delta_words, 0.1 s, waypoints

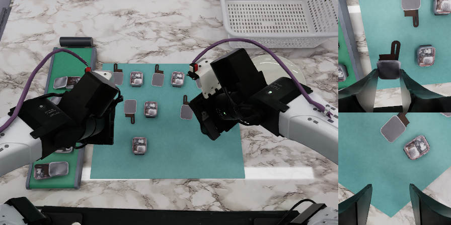R 111 611 243, -35 88 33, 75 6 66, 59. L -153 619 216, 7 89 45, 100 -4 -7, 34. Camera 704, 1 92 40, 100 -1 0

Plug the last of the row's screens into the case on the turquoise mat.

R right 21 up 14 away 11 tipaway 8 ccw 11 tipleft 5 open 1 L right 38 down 1 near 15 tipaway 3 ccw 4 tipright 2 close 11
